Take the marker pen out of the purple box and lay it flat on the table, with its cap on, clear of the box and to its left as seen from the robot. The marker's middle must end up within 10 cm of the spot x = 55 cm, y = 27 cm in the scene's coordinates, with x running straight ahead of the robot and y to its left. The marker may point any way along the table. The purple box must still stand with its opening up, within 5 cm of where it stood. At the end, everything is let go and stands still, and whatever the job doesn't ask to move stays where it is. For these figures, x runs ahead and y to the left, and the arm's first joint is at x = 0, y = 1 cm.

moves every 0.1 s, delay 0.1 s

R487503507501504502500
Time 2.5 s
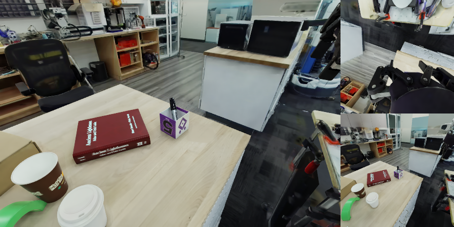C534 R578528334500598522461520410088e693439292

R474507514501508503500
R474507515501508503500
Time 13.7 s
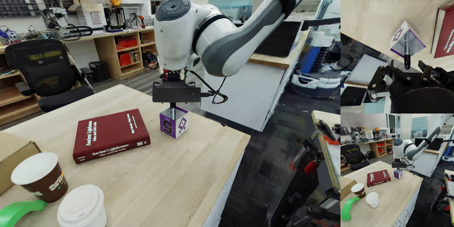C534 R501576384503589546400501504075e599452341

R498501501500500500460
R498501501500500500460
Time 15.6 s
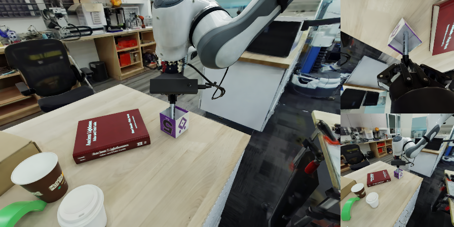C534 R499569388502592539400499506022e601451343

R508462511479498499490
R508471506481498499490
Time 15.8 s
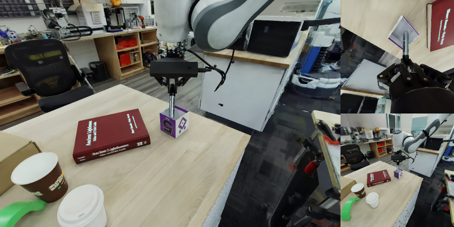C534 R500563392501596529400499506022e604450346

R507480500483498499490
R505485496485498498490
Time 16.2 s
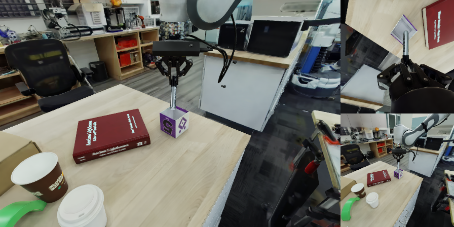C534 R501559395500598517400499506022e607449349

R502496490494498499490
R502497490495499499490
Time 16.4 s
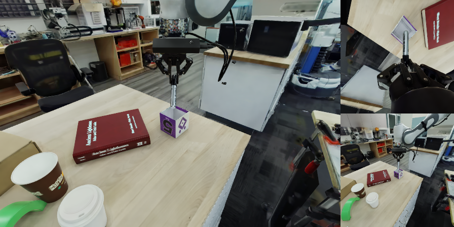C534 R501559395500599516400499505022e607449349

R502497491495499499490
R503496493496499499490
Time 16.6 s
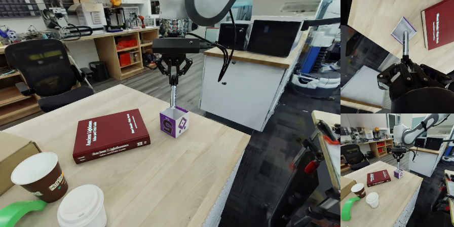C534 R501559394501599515400500505022e607449350

R503496495497499499490
R502497497
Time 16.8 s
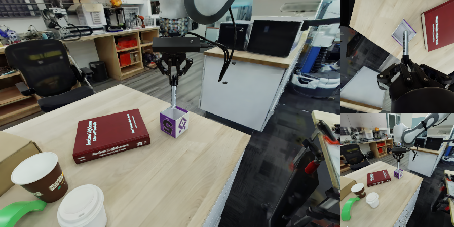C534 R501558393501599513400500505022e608449350

R502498498
hold
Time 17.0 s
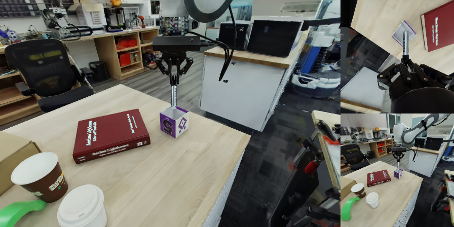C534 R501558393501599512400500504022e608449350

hold
hold
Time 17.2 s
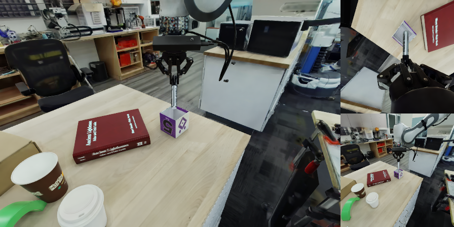C534 R501558392501599512400501504022e608449350

hold
R499500486498500500490
R498501472495500500490
R498503459492500500490
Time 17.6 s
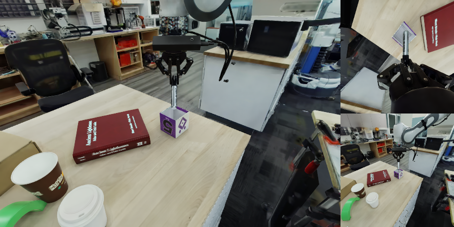C534 R501558390501599510400500504022e608449350

R498506452491500500490
R500508453491500500490
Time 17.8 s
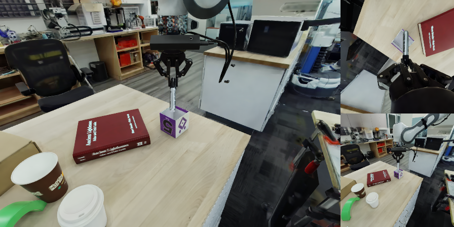C534 R499558383501600505400500504022e607449349

R502512453489500500490
R502514454488500500490
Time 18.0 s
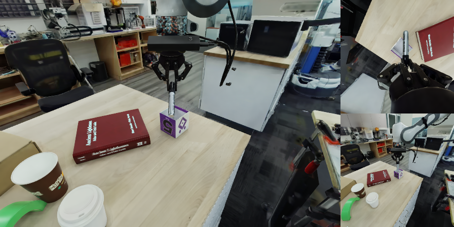C534 R499559375500600499400500504022e607449349

R502516455488500500490
R501520456487500501490
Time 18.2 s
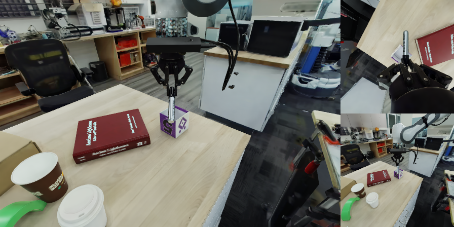C534 R499561368501600492400501504022e607449349

R500524456486500501490
R499527458485500502490
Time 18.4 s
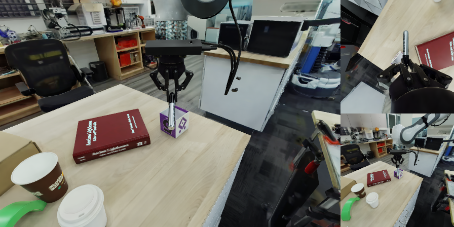C534 R499563361501599485400502504022e606450349

R497530460485501502490
R496533462485501502490
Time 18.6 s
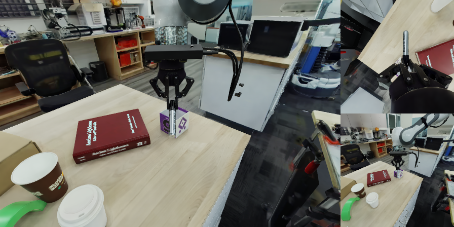C534 R499567354501597477400502503022e605451350

R495534463485501503490
R494537465487501503490
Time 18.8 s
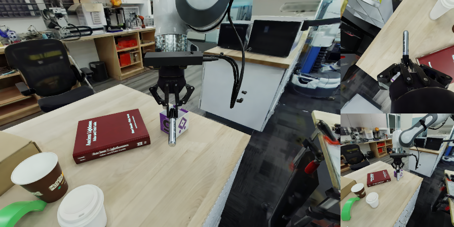C534 R498571348501595469400502503022e604454352

R495540467488502503490
R495538471490502502490
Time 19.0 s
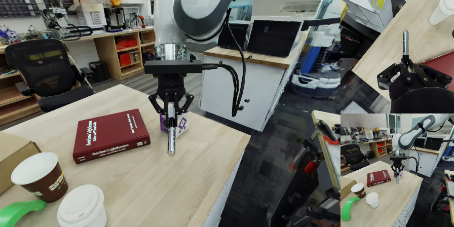C534 R498577342500592461400502503022e602458355

R496539475492502502490
R496536480495502502490
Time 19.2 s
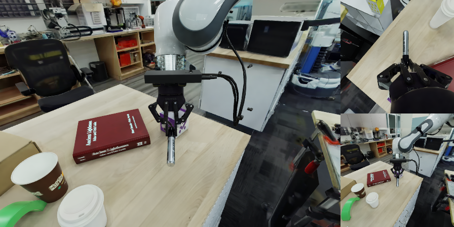C534 R498582338500590457400501503022e600461356

R496533484497502502490
R496524489
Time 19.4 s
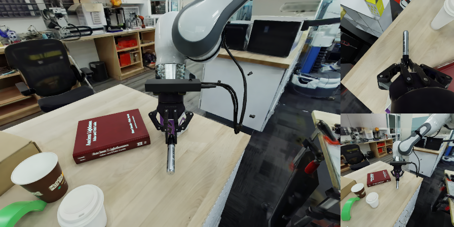C534 R497586336500589455400501503022e599463357

R497521492
R497519494
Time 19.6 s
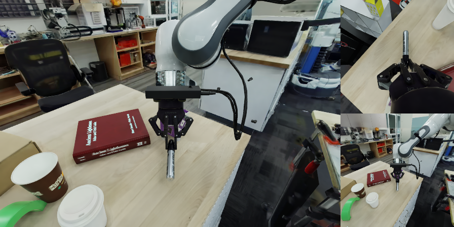C534 R497589334499589454400501503022e598465358

R497518496
R497519497
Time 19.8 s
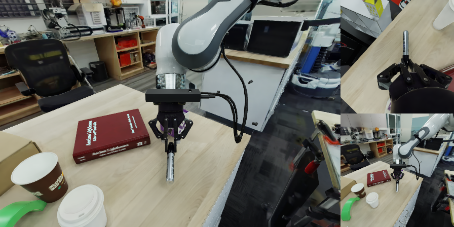C534 R497590333499589454400501503022e598466358

R498518499
R498518501
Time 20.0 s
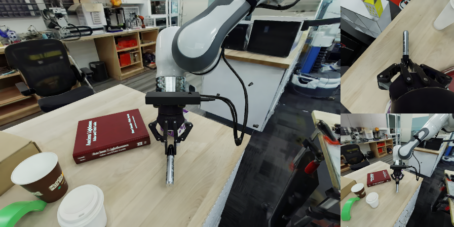C534 R497592332499588453400501504022e597467358

R498518502
R498518503
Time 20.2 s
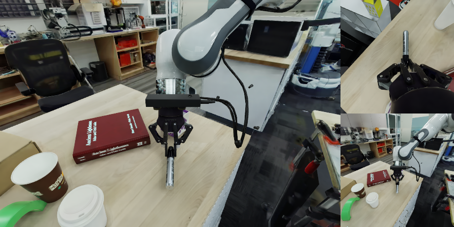C534 R497593332499588453400501504022e597467358

R498517503
R498514504
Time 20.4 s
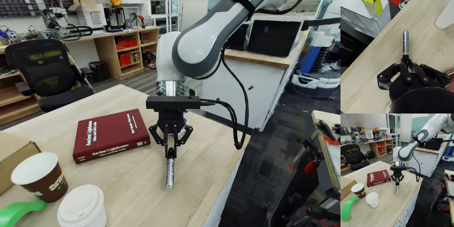C534 R497594332499588453400501504022e596468359

R497511504
R497509504
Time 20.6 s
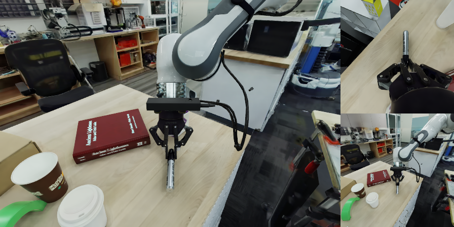C534 R497595332499588453400501504022e596468359

R497509504503500500490
R497509504503500500490
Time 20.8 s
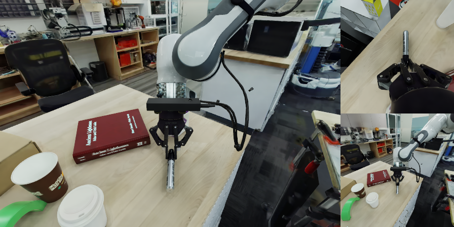C534 R497595332499588453400501504022e596468358

R497508503
R498505502
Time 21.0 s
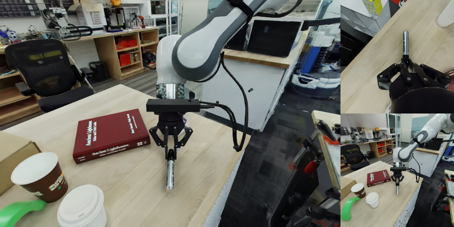C534 R497596333499589454400500504022e595469358

R499503502
R500502502
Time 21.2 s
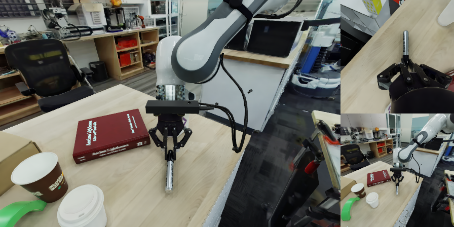C534 R496596333499589455400500504022e595469358

R500502502
R500500502500501500523
